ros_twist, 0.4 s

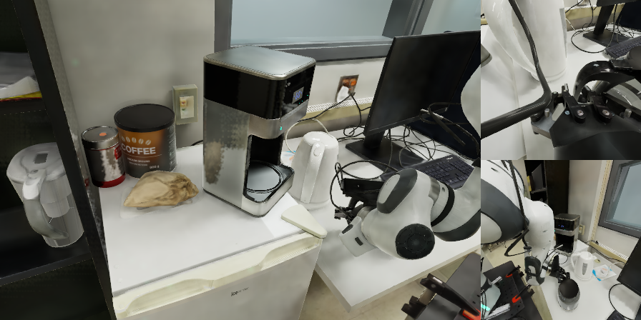R 480 -173 79, 65 -53 -53, -63 -77 0, 37. Camera 159 506 659, 66 -53 -54, -59 -81 7

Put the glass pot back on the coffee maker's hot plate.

twist: {linear: {x: 0.002, y: -0.003, z: -0.002}, angular: {x: 0.00, y: 0.00, z: 0.01}}
gripper: {position: 0.000}
